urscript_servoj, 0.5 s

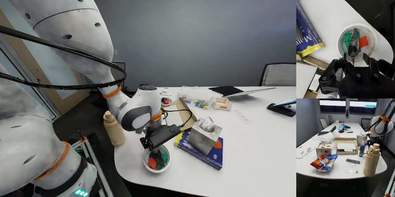R joints 2 0 -26 -163 -18 166 -81, 336 -145 91, 1 -10 -100, -96 28 -3, 61. Camera 132 -327 570, 58 62 -53, 71 -70 -4
servoj([0.0401, -0.0044, -0.4575, -2.8526, -0.3193, 2.8922, -1.4103])
rq_move(77)

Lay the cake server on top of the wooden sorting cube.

servoj([0.0385, 0.1479, -0.4198, -2.8396, -0.1777, 3.0263, -1.4809])
rq_move(75)
